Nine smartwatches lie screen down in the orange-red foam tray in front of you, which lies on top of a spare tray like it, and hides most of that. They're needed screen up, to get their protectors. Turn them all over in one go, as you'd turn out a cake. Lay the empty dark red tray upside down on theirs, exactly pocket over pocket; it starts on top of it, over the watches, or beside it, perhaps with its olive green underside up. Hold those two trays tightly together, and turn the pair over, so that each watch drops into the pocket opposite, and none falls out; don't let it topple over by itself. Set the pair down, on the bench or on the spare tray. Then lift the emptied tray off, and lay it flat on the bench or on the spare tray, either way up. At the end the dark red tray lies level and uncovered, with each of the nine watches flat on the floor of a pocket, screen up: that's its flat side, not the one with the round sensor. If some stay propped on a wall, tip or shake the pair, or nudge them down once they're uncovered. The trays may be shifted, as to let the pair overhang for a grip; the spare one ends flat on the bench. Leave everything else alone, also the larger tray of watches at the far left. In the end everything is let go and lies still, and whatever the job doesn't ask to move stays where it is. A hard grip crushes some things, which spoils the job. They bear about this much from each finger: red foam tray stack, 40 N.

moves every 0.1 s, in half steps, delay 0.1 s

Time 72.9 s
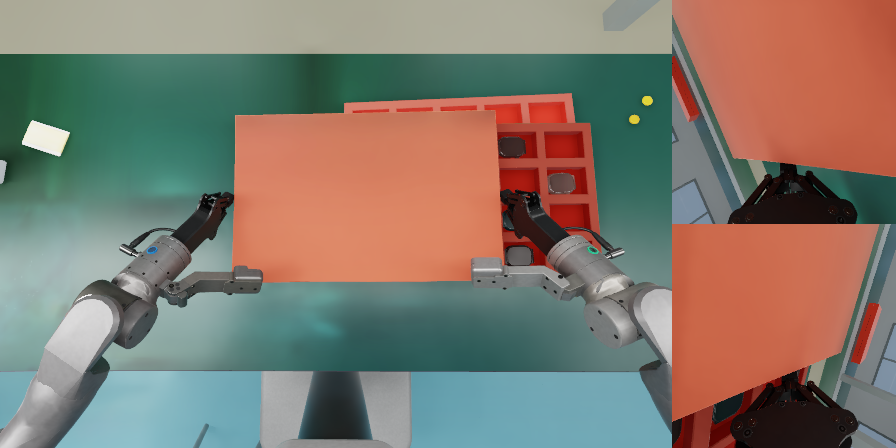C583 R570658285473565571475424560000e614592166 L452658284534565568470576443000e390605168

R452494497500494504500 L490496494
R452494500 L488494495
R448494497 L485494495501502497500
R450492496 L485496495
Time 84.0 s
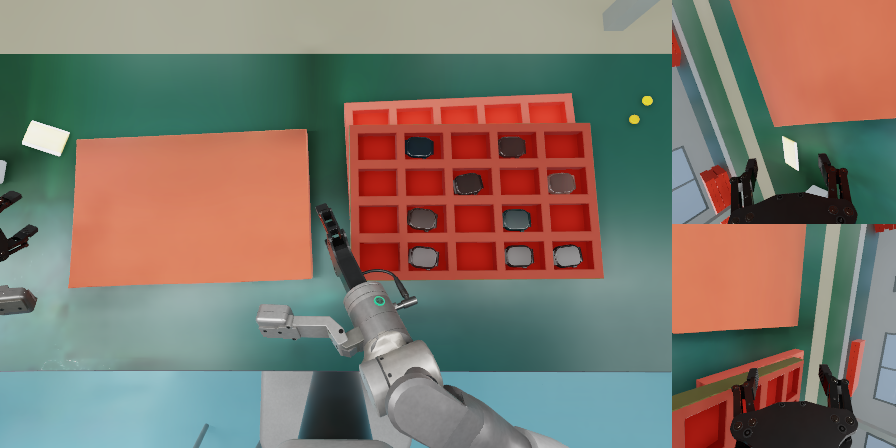C583 R498647269465559573493421561072e583619171 L370652275528564572477577440072e377579157

R566504470496524530500
R565504468496524530500
R562504467497522532500
R565506468496522530500
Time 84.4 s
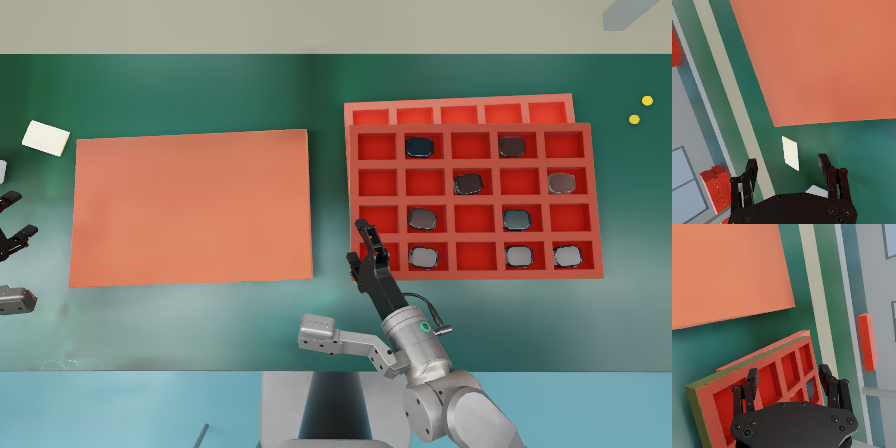C583 R510647263464551578522423560072e589611153 L370652275528564572477577440072e377579157

R565508468494522531500
R563504469496522530500
R565506468496522530500
R563506469496522530500
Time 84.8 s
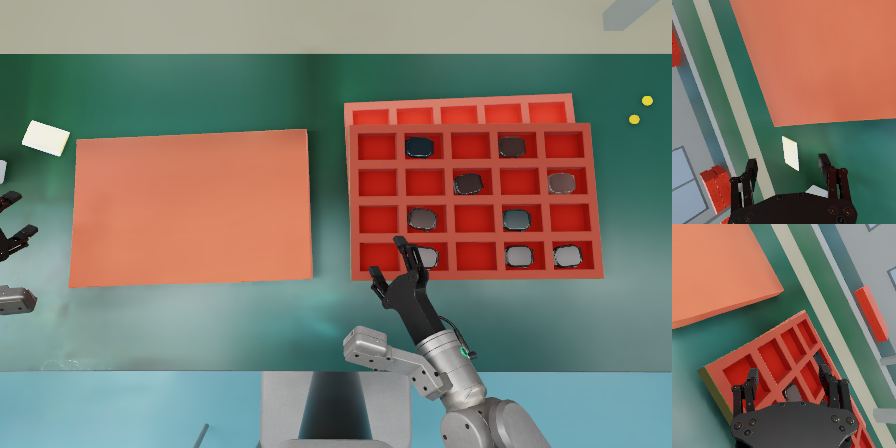C583 R522647257464544582549434557072e590601138 L370652275528564572477577440072e377579157

R565506468496522530500
R563506469496522530500
R565508468496522530500
R563506469496522530500
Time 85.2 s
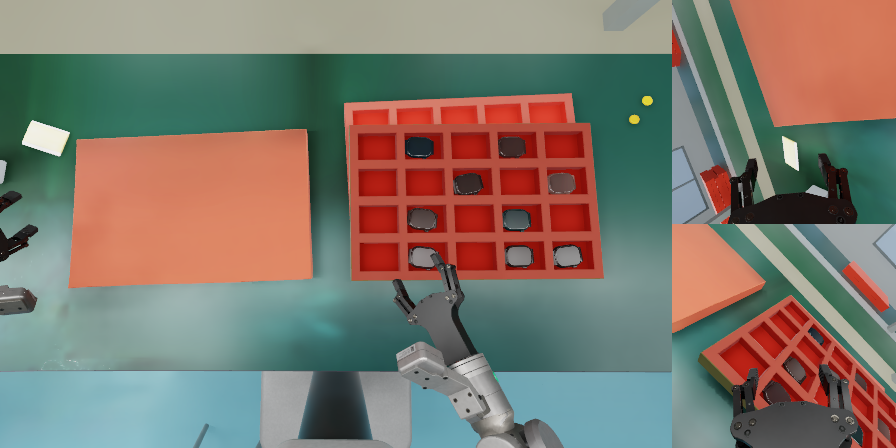C583 R534647251467537587571449548072e589590127 L370652275528564572477577440072e377579157

R563508469494522531500
R563506469496522530500
R563506469496522530500
R563506469496522530500
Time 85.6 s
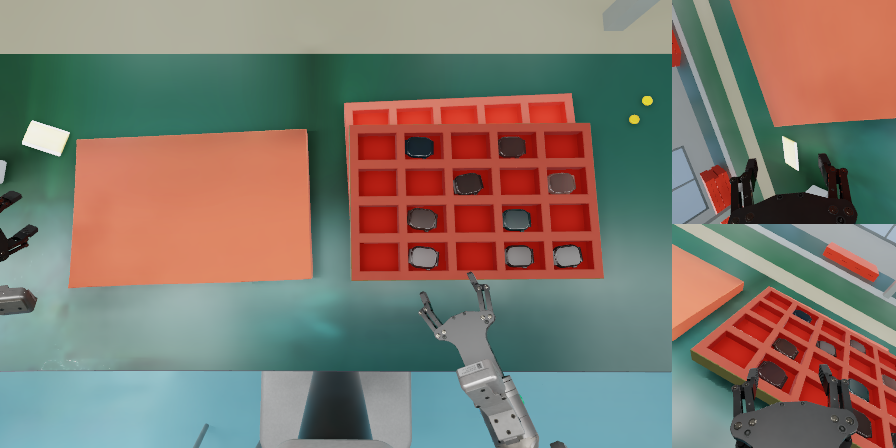C583 R547647244474531591590473535072e587582121 L370652275528564572477577440072e377579157

R557506470497520527500
R546506476497516523500
R537504481496512518500
R521502488498506508500
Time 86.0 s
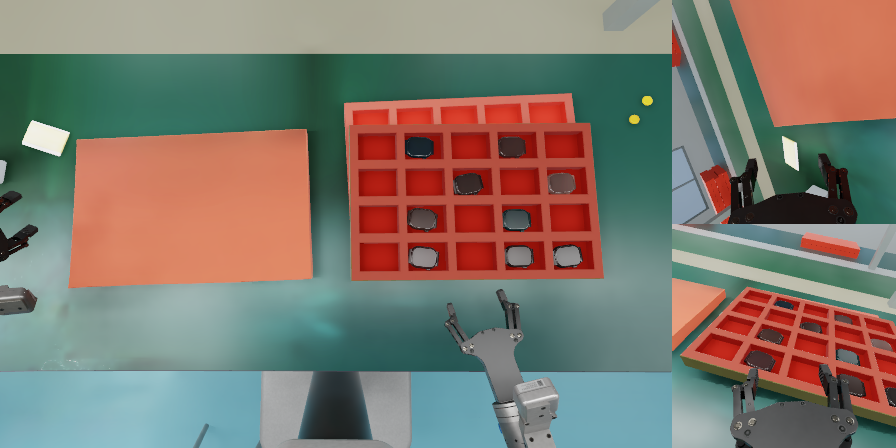C583 R555647240479529593596488526072e586578119 L370652275528564572477577440072e377579157

R517502490499506505500
R518500492499508510500
R518502492499506510500
R516500491499504507500
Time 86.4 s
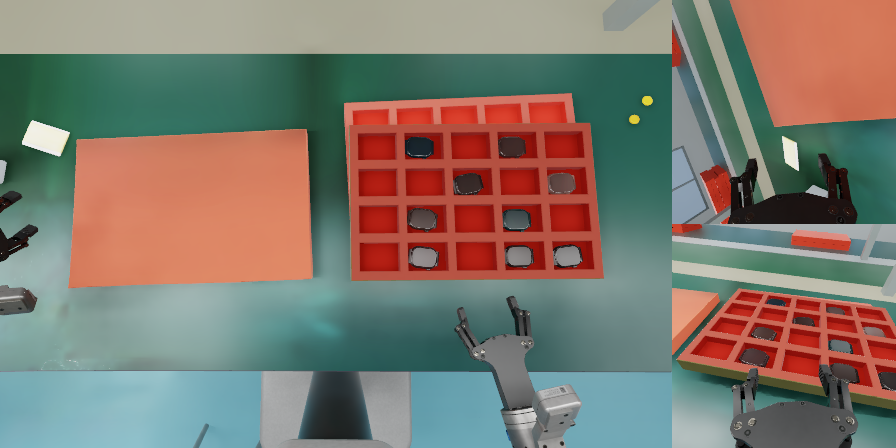C583 R559647239481528594598494521072e586576118 L370652275528564572477577440072e377579157

R514500492500504504500
R512500493499504505500
R513502495499506507500
R513500495501504506500e490498494
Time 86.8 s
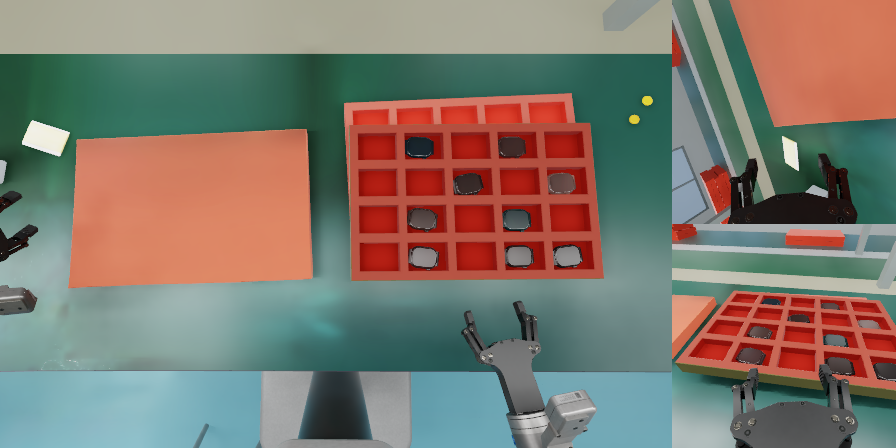C583 R561647237483528595598499518072e585575117 L370652275528564572477577440072e377579157

R507500496
R504500500
hold
hold
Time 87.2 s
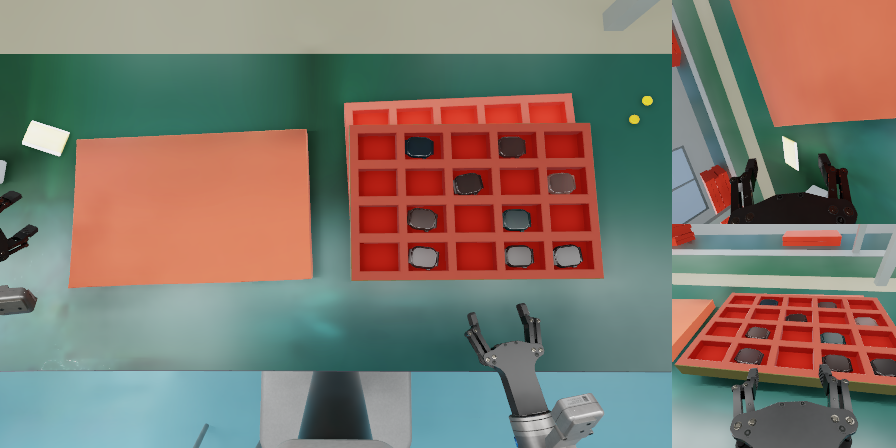C583 R562648237483527595598500517072e585574117 L370652275528564572477577440072e377579157

hold
hold
hold
hold
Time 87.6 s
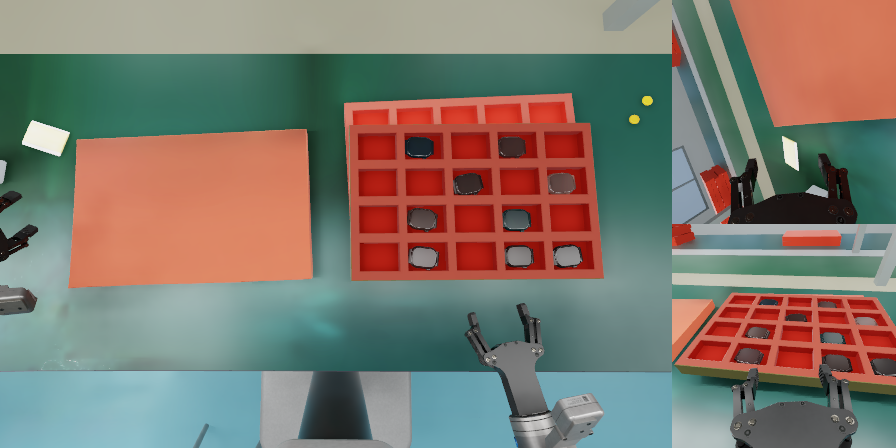C583 R562648237483527595598500517072e584575117 L370652275528564572477577440072e377579157

hold
hold
hold
hold
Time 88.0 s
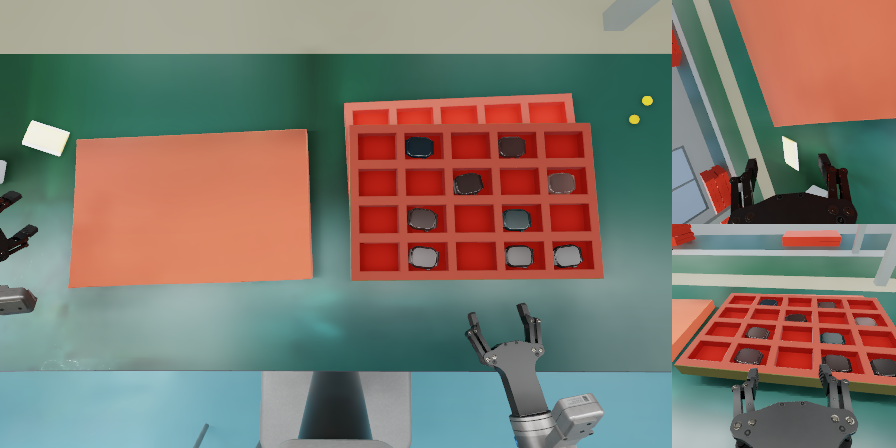C583 R562647237483527595598500517072e584575117 L370652275528564572477577440072e377579157

hold
hold
hold
hold
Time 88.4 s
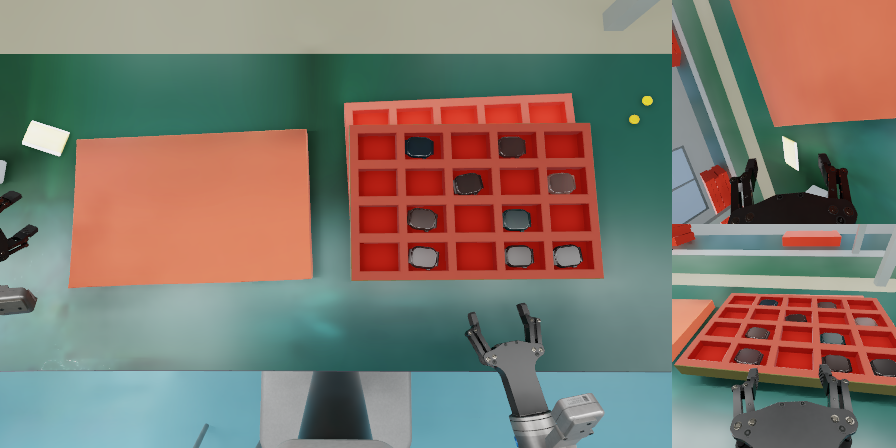C583 R562647237483527595598500517072e584575117 L370652275528564572477577440072e377579157

done
